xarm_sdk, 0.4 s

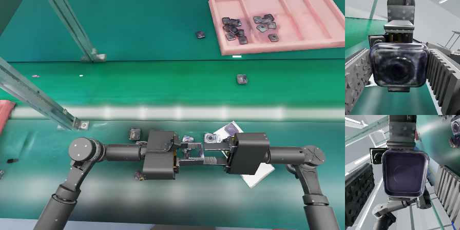R 478 -39 146, 0 100 -1, -41 -1 -91, 55. L 479 -11 151, 0 -100 0, -91 0 42, 47. Camera 367 45 636, 43 3 -90, 2 -100 -2
right.set_servo_cartesian([477.9, -39.3, 146.1, -90.6, 24.1, -0.4])
right.set_gripper_position(589)
left.set_servo_cartesian([479.1, -10.9, 151.2, 89.7, -65.3, 0.3])
left.set_gripper_position(498)

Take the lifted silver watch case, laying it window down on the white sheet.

right.set_servo_cartesian([477.6, -29.6, 146.7, -90.0, 23.7, -0.2])
right.set_gripper_position(265)
left.set_servo_cartesian([480.6, -10.3, 152.0, 89.9, -65.5, 0.2])
left.set_gripper_position(341)
